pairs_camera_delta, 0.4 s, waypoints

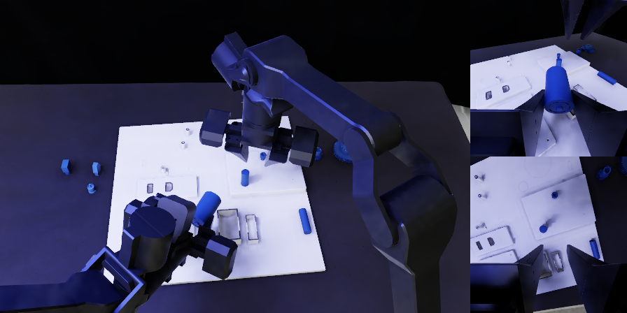R 37 5 770, -1 51 86, 97 21 -11, 31. L -60 102 735, 40 -36 84, 90 33 -29, 30. Camera 713, 0 -65 -76

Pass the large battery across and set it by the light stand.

R: position x=+18 y=-34 z=+75 rotation rx=+18.0 ry=-17.5 rz=-23.7 grip=-3 | L: position x=-119 y=-11 z=+18 rotation rx=+0.2 ry=-8.9 rz=-10.7 grip=-6
